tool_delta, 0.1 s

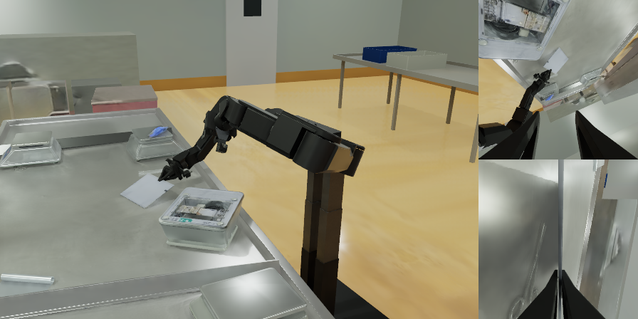R -356 784 1879, -67 37 -64, -27 -93 -26, 4. L -95 429 1382, -48 69 54, -87 -38 -30, 39. Base. Camera 843, 0 34 94, 100 0 0

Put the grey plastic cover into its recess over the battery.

R501504497498501500496 L500500500500500500501 B500500500
